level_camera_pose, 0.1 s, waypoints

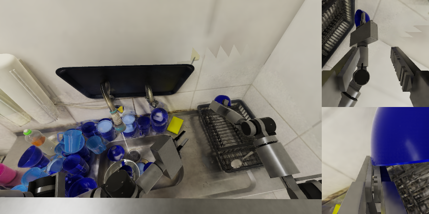R 325 612 568, -11 44 89, 89 45 -11, 2. L 98 514 287, 64 6 76, -34 -87 36, 33. Base. Camera 923, 0 75 66, 100 0 0
R581653392489544589589545489002 L525629322564506576466413536033 B500500500

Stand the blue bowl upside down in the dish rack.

R586655393492542591593535492000 L525628322565507576467413537032 B499501500
